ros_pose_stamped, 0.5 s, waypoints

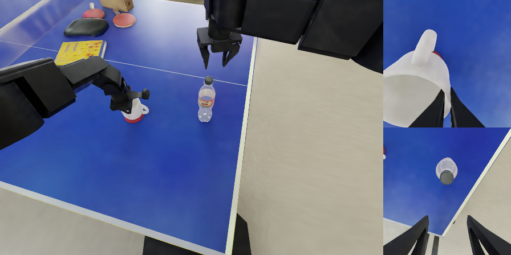R 631 -40 332, 0 1 -100, 18 -98 -1, 51. L 624 286 103, 0 0 -100, -99 -13 0, 6. Base. Camera 219 23 668, 50 1 -86, 1 -100 -1
right_pose: {position: {x: 0.6307, y: -0.0400, z: 0.3321}, orientation: {x: -0.996, y: -0.088, z: 0.000, w: 0.003}}
right_gripper: {position: 0.0512}
left_pose: {position: {x: 0.6244, y: 0.2864, z: 0.1035}, orientation: {x: -0.751, y: 0.660, z: 0.001, w: 0.001}}
left_gripper: {position: 0.0065}
base: {forward: 0.0000, left: 0.0000, turn_left: 0.000}

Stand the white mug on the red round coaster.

right_pose: {position: {x: 0.6307, y: -0.0400, z: 0.3319}, orientation: {x: -0.996, y: -0.089, z: 0.000, w: 0.003}}
right_gripper: {position: 0.0517}
left_pose: {position: {x: 0.6309, y: 0.2972, z: 0.0956}, orientation: {x: -0.753, y: 0.658, z: -0.002, w: -0.001}}
left_gripper: {position: 0.0000}
base: {forward: -0.0002, left: -0.0001, turn_left: 0.000}
